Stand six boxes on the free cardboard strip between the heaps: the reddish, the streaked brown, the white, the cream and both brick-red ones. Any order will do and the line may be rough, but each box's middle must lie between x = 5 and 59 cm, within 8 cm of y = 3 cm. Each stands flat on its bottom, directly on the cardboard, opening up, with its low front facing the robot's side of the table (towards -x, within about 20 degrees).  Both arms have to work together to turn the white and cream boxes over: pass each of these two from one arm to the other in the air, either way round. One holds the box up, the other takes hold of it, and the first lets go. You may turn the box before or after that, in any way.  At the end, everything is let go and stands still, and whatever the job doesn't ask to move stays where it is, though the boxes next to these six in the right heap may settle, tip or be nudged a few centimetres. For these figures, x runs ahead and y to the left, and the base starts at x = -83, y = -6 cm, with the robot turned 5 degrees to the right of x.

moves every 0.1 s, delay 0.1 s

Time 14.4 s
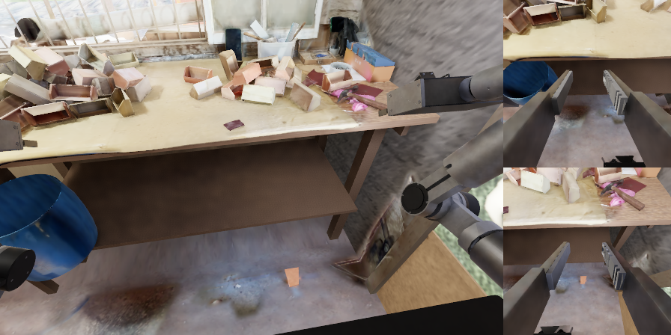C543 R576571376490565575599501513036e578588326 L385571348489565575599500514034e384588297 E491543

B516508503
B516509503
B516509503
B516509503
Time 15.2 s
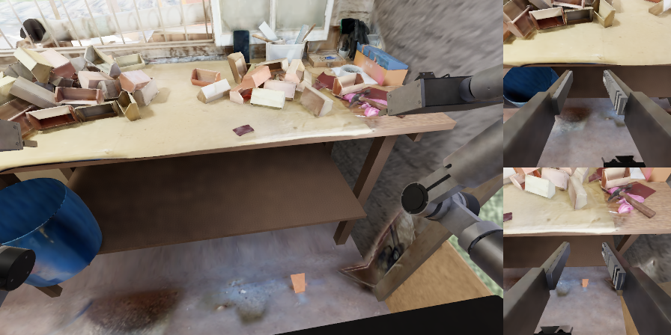C543 R576571374490565575599501513036e578589323 L385572347490565575599500514034e384589296 E491543

B516509503
B516509503
B516509503
B516508503
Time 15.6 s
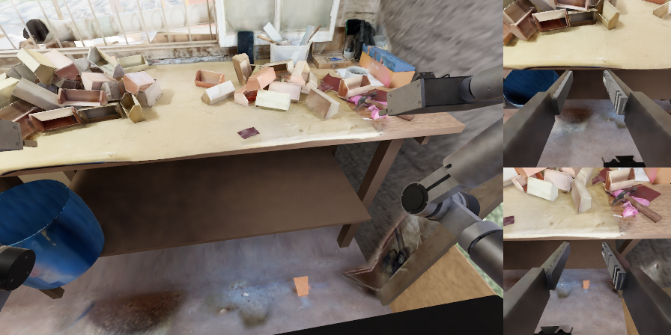C543 R577575371490565575599501513036e579592320 L385575344490565575599500514034e384592292 E491543

B516508503
B516508503
B517508503
B517508503
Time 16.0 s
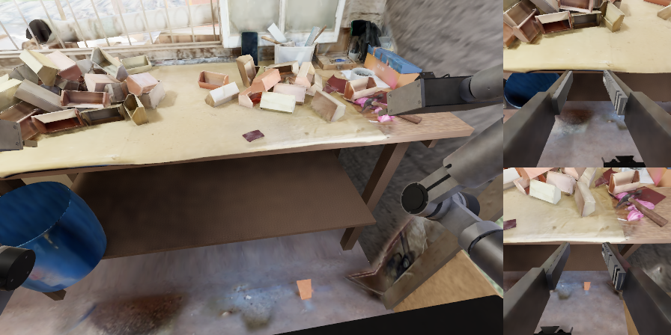C543 R579573380489565575599501514036e582590329 L388573350489565575599500515034e388590299 E491543

B517508503
B516509503
B516509504
B516509503
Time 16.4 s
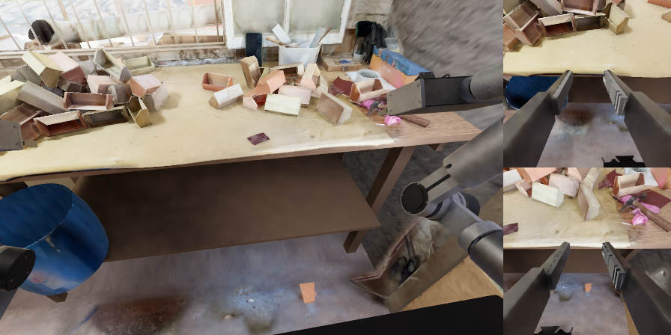C542 R581572371489565575599501513036e584589321 L390572343489565575599500515034e390589291 E491543

B517508503
B517508503
B517508503
B516508503
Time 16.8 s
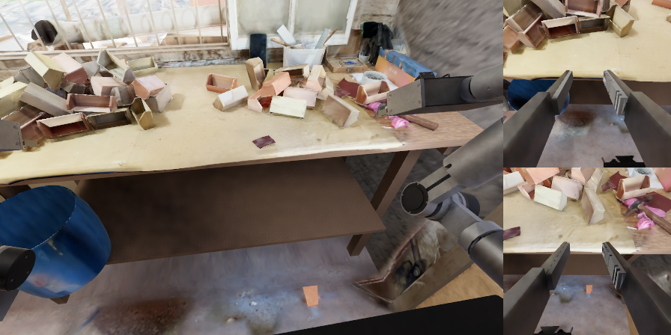C543 R577570374489565575599501513036e579587324 L386570346489565575599500515034e385587295 E491543

B516508504
B516508504
B516509503
B517509503
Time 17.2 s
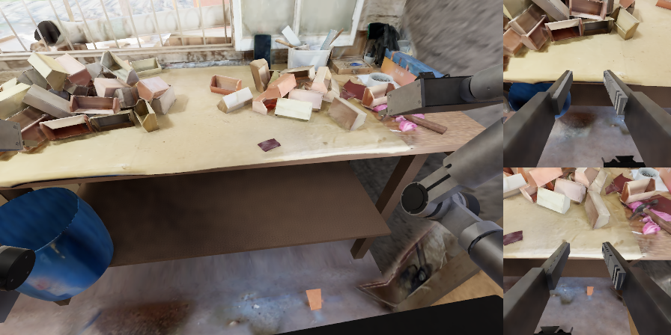C542 R578573374489565575599501514036e581590324 L387573344488565575599500515034e387590293 E491543

B517509503
B517508503
B517508503
B516508503
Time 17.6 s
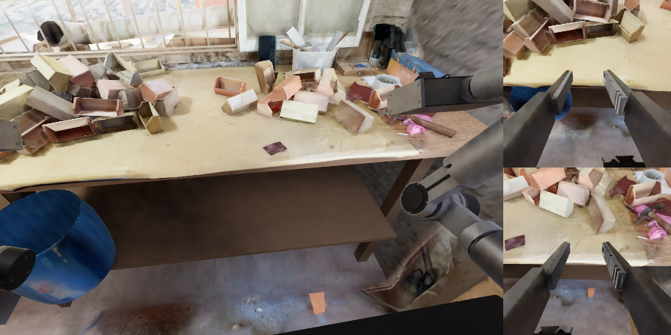C542 R577569377488565575599501515036e580586327 L386569346488565575599500516034e386586295 E491543

B516508503
B516509503
B516509503
B517509504
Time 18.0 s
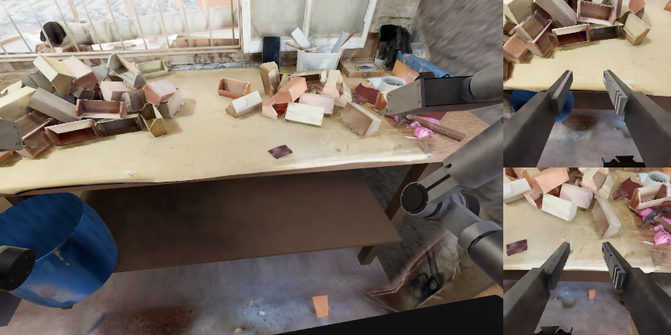C543 R578573373490565575599501513036e580590323 L386573345489565575599500514034e386590294 E491543

B517508504
B517508503
B516508503
B516508503
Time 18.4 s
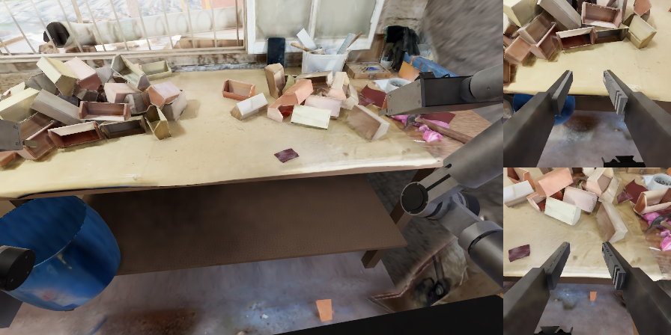C543 R579572371489565575599501513036e581589321 L388572343489565575599500515034e387589291 E491543

B516508503
B516508503
B517509503
B517509503
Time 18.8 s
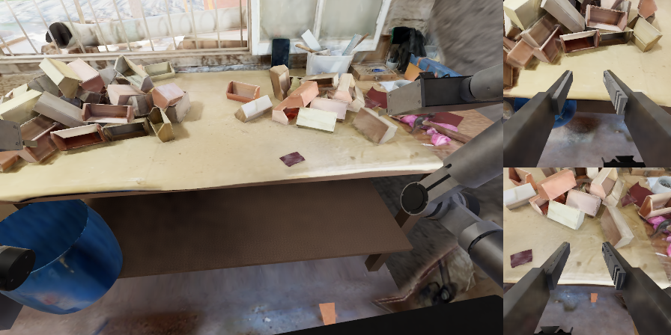C543 R579571374490565575599501513036e581589323 L387572346489565575599500514034e387589294 E491543

B517509504
B512506503
B507504501
hold
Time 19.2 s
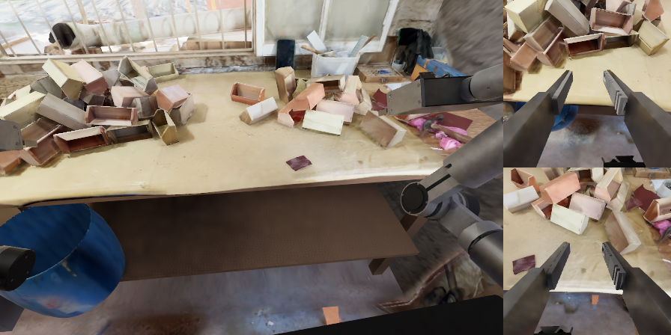C543 R577571373490565575599501513036e580589322 L386572345489565575599500514034e386589294 E491543

hold
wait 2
R504501501501501500500e503503499
R516504505503503500500e512511496
R533509510505506500500e525520492
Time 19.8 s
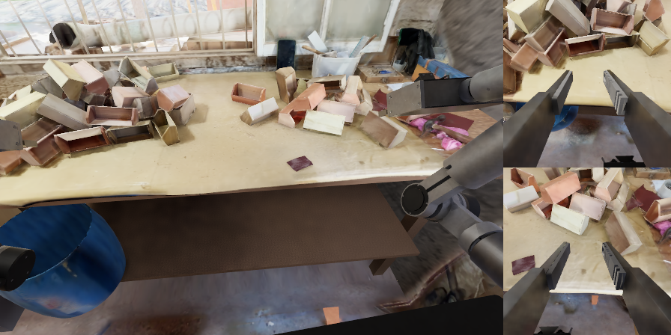C543 R582573374492563577599500511036e586593320 L386572345489565575599500514034e386589294 E491543

R549512512507510499500e538530486
R560513510509511498500e549535478
R565510504511511496500e557537469
R568504497513511493500e565536458
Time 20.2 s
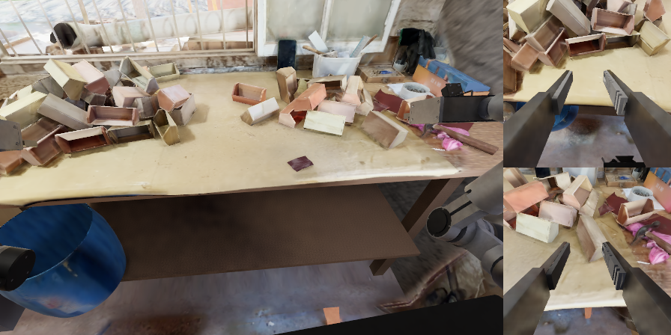C543 R607577377507550586600495494036e606605309 L386572345489565575599500514034e386589294 E491543

R562496490514508490500e569530449
R550489483514504488500e571521441
R533484479514499487500e570510436
R512481477512494486500e566497434
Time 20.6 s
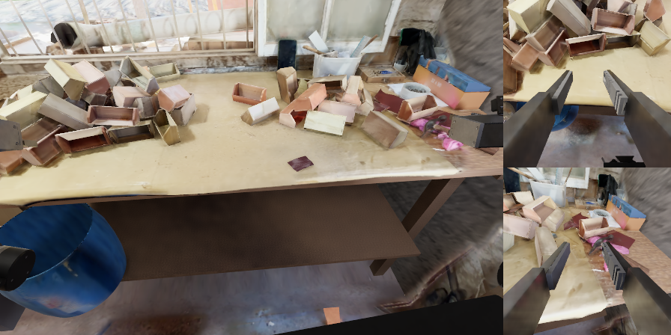C543 R625572372517530594598483488036e630612290 L387572345489565575599500514034e386589294 E491543

R492483476508490486500e561483439
R476488476505487488500e553473445
R465494477503485490500e544468452
R460501478500485492500e535467460
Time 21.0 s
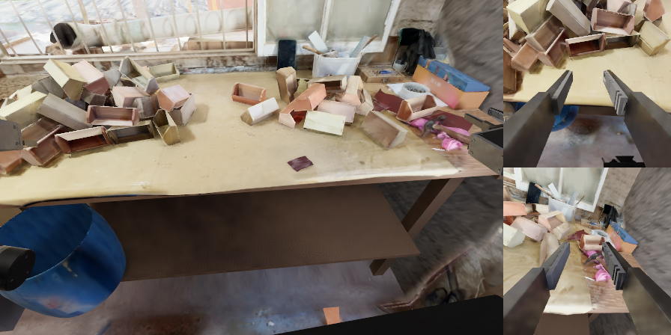C543 R616566362503519598594466503036e652605267 L387572345489565575599500514034e386589294 E491543

R462505481498486494500e527468471
R471506485498489496500e518476480
R482505490499494497500e510485488
R494502496e504493497
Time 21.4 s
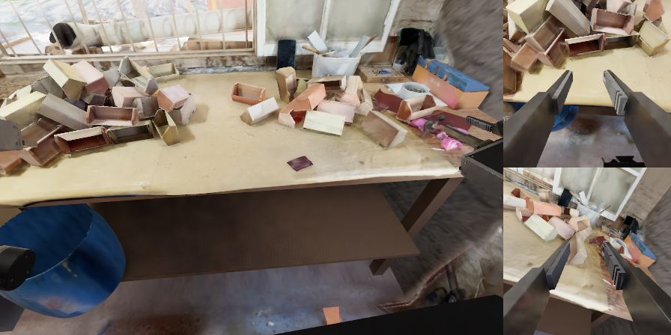C543 R603568355489521597590460519036e661596257 L387572345489565575599500514034e386589294 E491543

hold
hold
hold
hold
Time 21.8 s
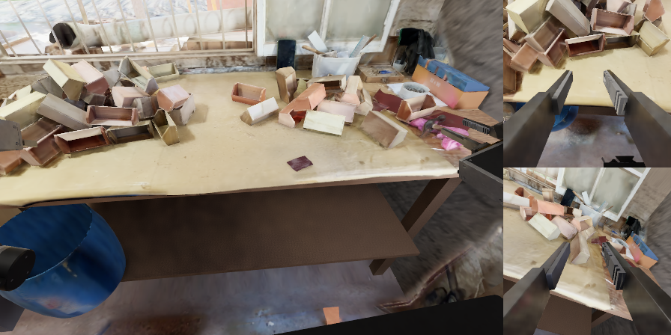C543 R603569355489521597590460519036e663593255 L386572345489565575599500514034e386589294 E491543

R502500500499500500500e503495498
R510500500496501500500e508484493
R519500499493503500500e515469488
R522497499492504500500e518455485
R519492499490503500500e519440487
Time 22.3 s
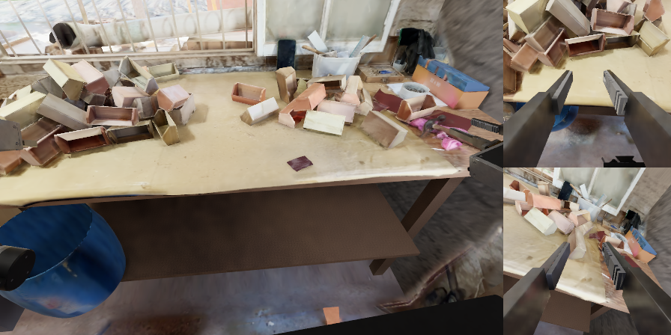C543 R609568355492529595591462519036e667581253 L386572345489565575599500514034e386589294 E491543

R510487500489501499500e515427494
R493483503488499500500e508420506
R472483506487496501500e499415520
R450486506486492502500e489418534
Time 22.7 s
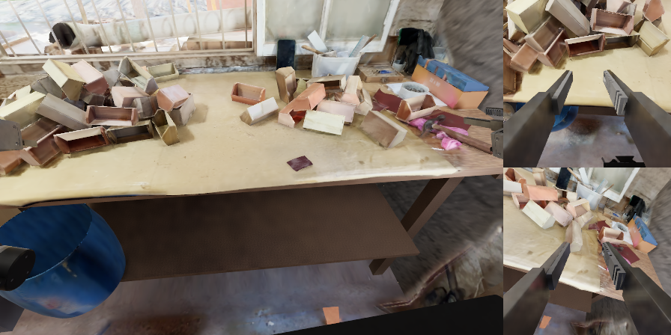C543 R607561356491545589591467526036e669551255 L386572345489565575599500514034e386589294 E491543

R431489504485489503500e478426545
R416497499484487505500e470438554
R410505492483487506500e464453557
R413509486483487506500e463467555
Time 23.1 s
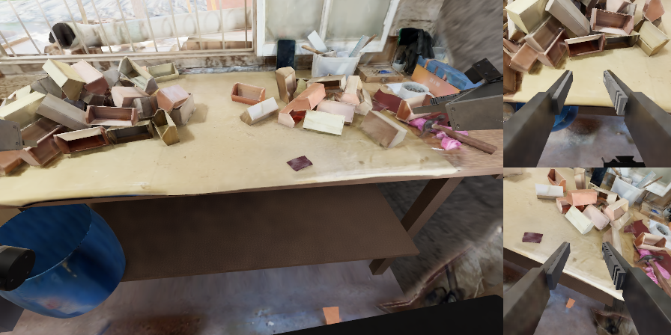C543 R569560355470564571585485550036e658525276 L386572345489565575599500514034e386589293 E491543

R422511481484488506500e466480547
R441509482487491506500e473490536
R465506488492495504500e484496521
R487503495497498501500e493498508
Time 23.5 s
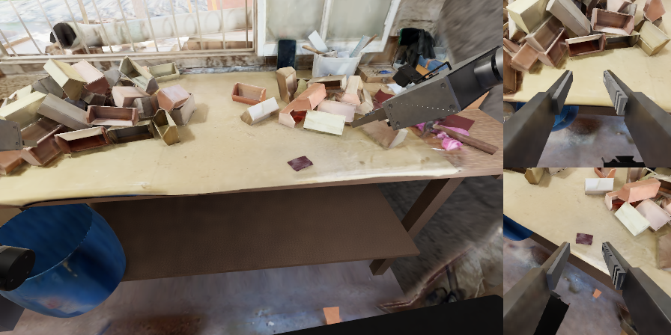C543 R548563349458571556580499560036e649518289 L386572345489565575599500515034e386589293 E491543

R497500499
hold
hold
hold
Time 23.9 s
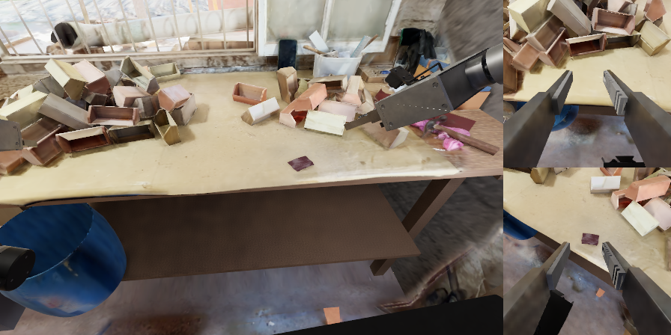C543 R548563349458572556580500560036e648518290 L386572345489565575599500514034e385589293 E491543

L497501501e497501498
L490505502501500499500e488507492
L480510503e477514484
L470515502502501498500e466520474
L462516500504501498500e458523464
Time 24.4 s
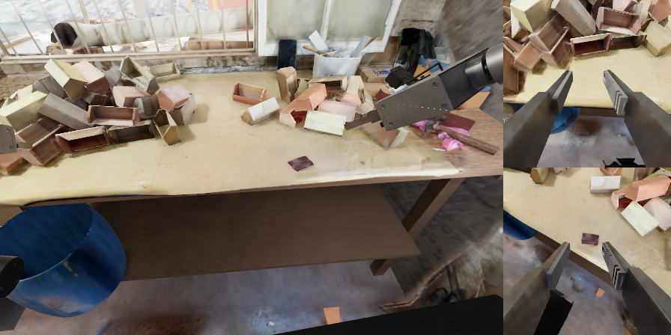C543 R548563349458572556580500560036e648518290 L379575346491563577599497514034e376594286 E491543

L458513496505500499500e452521454
L457507492506501501500e449516446
L459499487507502502500e449509439
L466489484508503504500e450500434
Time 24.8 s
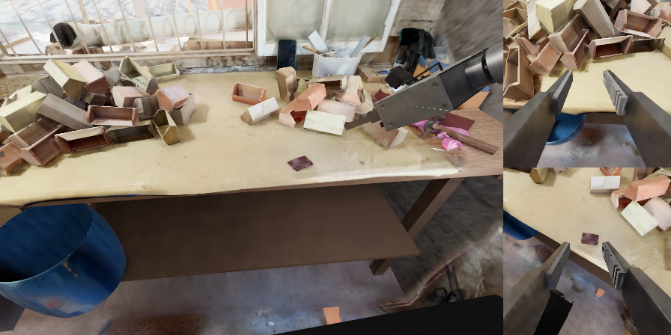C543 R548563349458572556580500560036e648518290 L361578343493555583599496511034e356600265 E491543

L477479482510506506500e453489432
L491471482510508507500e459479433
L507466483509510508500e464468441
L522464485508513508500e470461449
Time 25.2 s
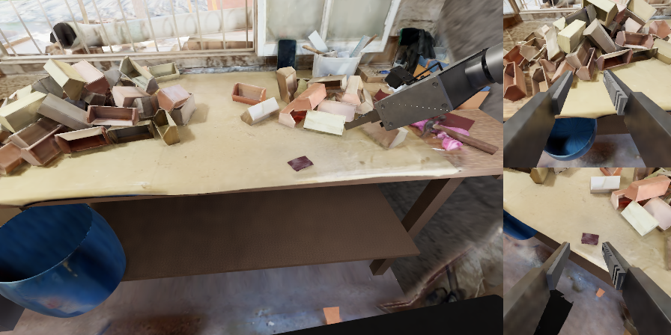C543 R548563349458572556580500560036e648518290 L357565336498541591600505500034e339593239 E491543

L535467488506514508500e476457458
L543472490504515507500e482455468
L546478491503515506500e487459476
L543485492502513505500e492466484
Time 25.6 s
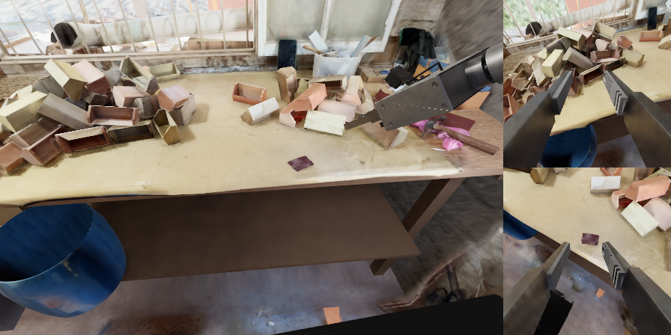C543 R548563349458572556580500560036e648518290 L374553331514534593597515480034e330578224 E491543

L535492494501510503500e495474490
L520496497501505502500e498485495
L508499498e499494499
hold
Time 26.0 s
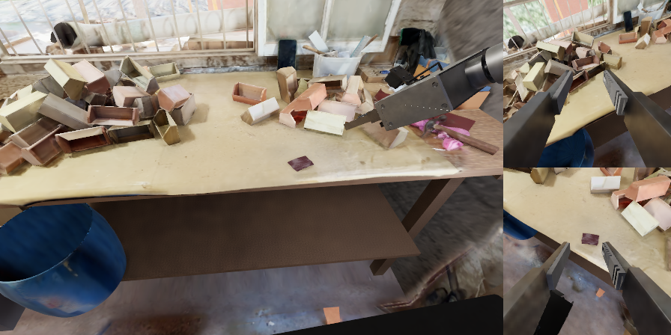C543 R548563349458572556580500560036e648518290 L384551330522534592594519471034e329569220 E491543

hold
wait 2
L497500500499499500500e499495499
L492501501496497500500e498486497
L487503501494495501500e498474496
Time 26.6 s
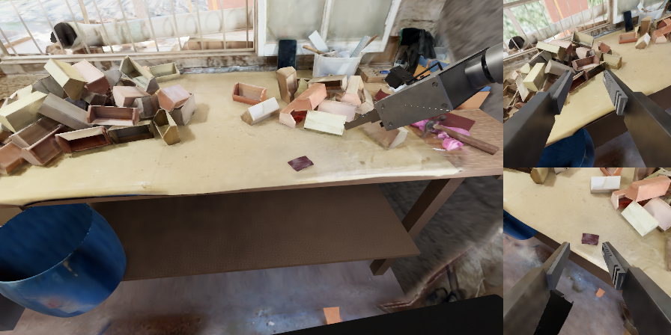C543 R548563349458572556580500560036e648518290 L383551330520536591594519472034e328565220 E491543

L486501502492494503500e498464496
L491502504490494503500e500454503
L502499505490495503500e502449511
L518499507489498503500e506446522
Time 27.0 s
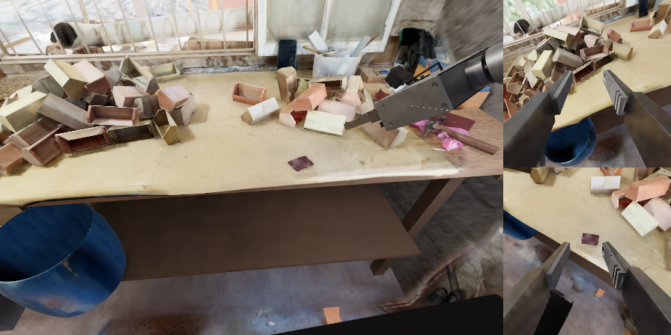C543 R548563349458572556580500560036e648518290 L380550331510549587596519478034e329547224 E491543

L535500509489501502500e511449533
L552506509488505500500e515456544
L564510506488508499500e518465550
L571515501488510497500e521475552
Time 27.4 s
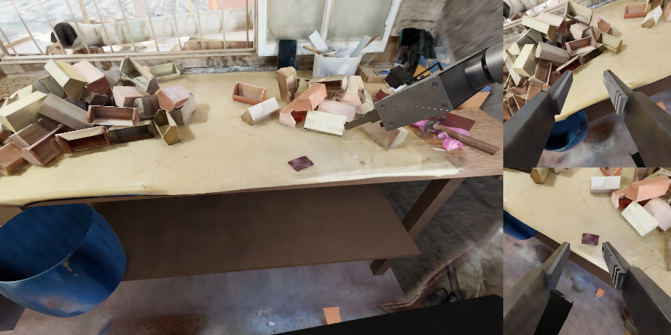C543 R548563349458572556580500560036e648518290 L403552334517562577594513468034e335531239 E491543

L569516496488510495500e521485549
L563515492488510494500e520492544
L549513491491508496500e516497534
L529508493494505497500e510499521
